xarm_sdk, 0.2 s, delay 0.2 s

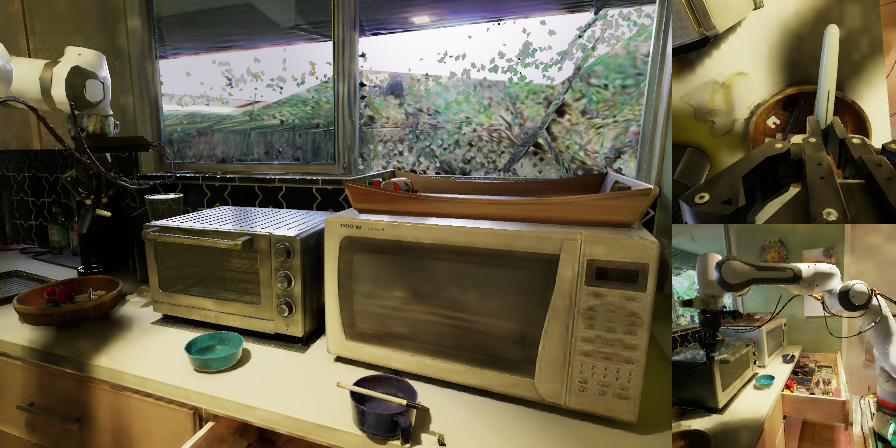R 622 346 295, 4 14 -99, -99 16 -2, 11. Camera 52 -625 438, 85 49 -19, 50 -87 -1
arm.set_servo_cartesian([622.4, 346.4, 295.2, -179.1, 8.2, -99.1])
arm.set_gripper_position(110)

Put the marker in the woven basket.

arm.set_servo_cartesian([610.4, 415.4, 260.6, -179.0, 8.0, -100.0])
arm.set_gripper_position(3)
